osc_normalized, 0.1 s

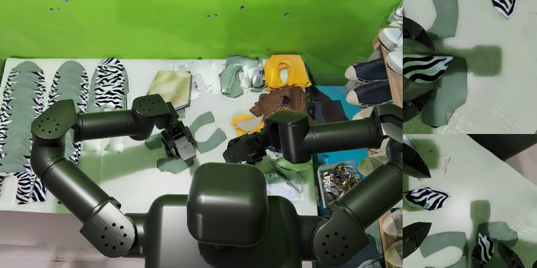R 260 -67 89, -9 31 -95, 87 48 8, 72. L 313 131 19, -15 -8 -98, -48 88 0, 61. Camera -24 45 1207, 32 1 -95, 1 -100 0

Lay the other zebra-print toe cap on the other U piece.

[0.000, 0.000, 0.000, 0.000, 0.000, 0.000, -0.55, -0.002, 0.002, 0.033, 0.005, 0.005, -0.001, 0.35]
